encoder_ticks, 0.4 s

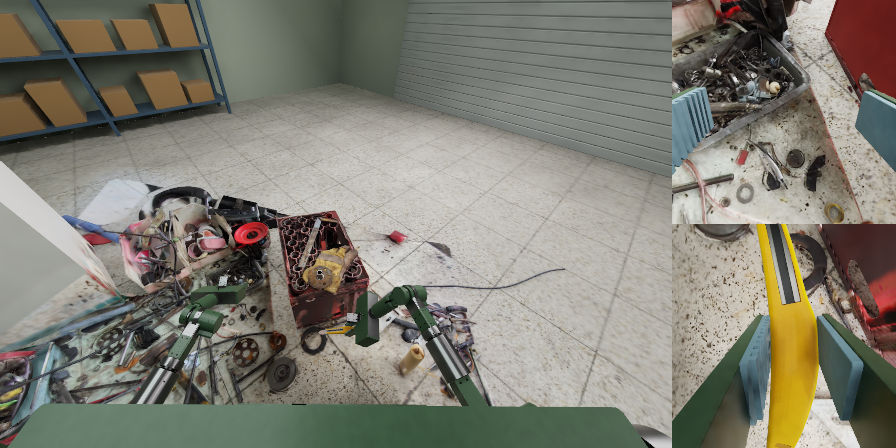R joints 114 -91 -111 -70 33 82 -66, 479 -56 171, 3 46 -89, 100 -9 -2, 26. L joints -82 -88 101 -99 11 44 -18, 632 395 207, 74 0 -67, 2 -100 3, 86. Torso joints 272. Base. Camera 139 -1 1007, 73 0 -68, 0 -100 1
3344,1017,787,1254,2424,2977,1297,26,1110,1042,3196,926,2178,2551,1847,86,272,0,0,2048

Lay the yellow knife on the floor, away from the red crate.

3248,1030,755,1338,2410,2814,1230,0,1110,1042,3196,926,2178,2551,1847,86,272,0,0,2048
